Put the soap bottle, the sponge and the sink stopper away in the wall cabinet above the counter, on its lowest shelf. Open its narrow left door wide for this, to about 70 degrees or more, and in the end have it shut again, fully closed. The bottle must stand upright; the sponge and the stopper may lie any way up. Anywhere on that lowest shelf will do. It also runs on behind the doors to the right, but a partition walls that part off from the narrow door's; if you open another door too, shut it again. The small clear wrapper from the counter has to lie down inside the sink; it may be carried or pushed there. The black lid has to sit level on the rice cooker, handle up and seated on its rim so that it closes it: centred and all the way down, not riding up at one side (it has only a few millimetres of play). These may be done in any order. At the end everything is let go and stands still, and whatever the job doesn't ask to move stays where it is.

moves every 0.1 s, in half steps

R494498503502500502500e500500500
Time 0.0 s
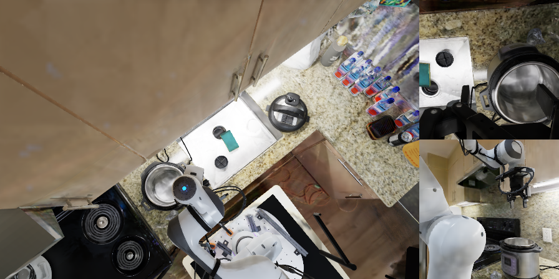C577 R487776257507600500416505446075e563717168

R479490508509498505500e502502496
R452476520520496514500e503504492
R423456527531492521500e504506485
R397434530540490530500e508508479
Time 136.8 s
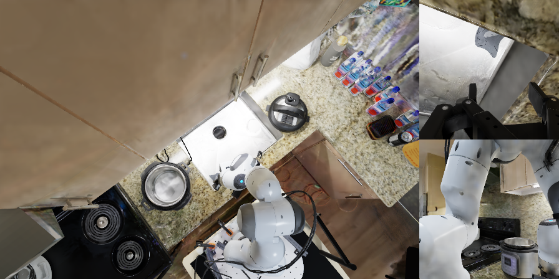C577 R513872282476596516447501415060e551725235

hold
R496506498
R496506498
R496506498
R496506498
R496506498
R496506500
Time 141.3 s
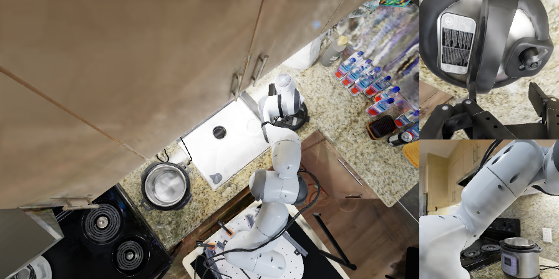C577 R614847376537593498513497599060e567757262

R489504489499538522500e506536515
R489500491498530518500e506530513
R491498493497522512500e503522510
R495496493497516506500e501516508
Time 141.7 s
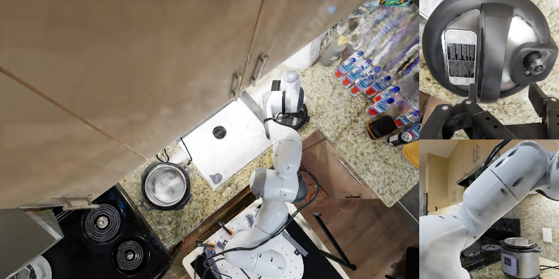C577 R613848376527596494524499597060e567761263

R497496494496512502500
R499496492496510500500
R499496492498508500500
R499494492498508500500
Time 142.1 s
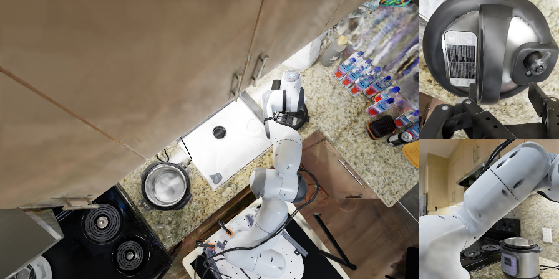C577 R613848375526596493526500597060e568762264

R499494492498508500500
R499494494
hold
hold
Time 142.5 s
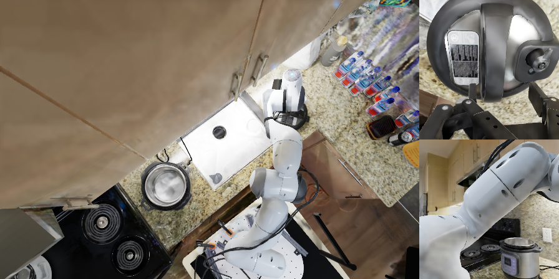C577 R613847375526596492529500596060e568762264

hold
hold
hold
hold
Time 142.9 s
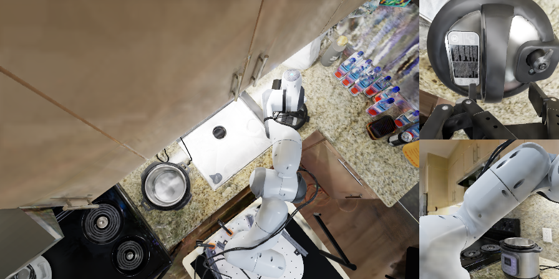C577 R613847375526596492529500596060e567762264

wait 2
R508520497
R513538492
R513540492
R514544496
R512542499
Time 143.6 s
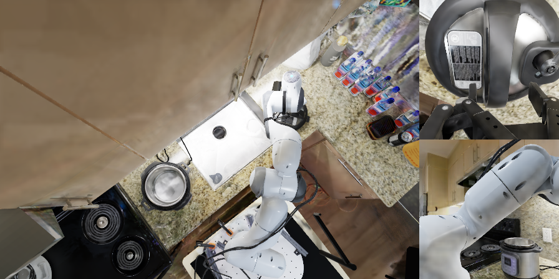C577 R614852374526596490529502596060e568764264

R512538499
R510526499
R508522499
R508520499
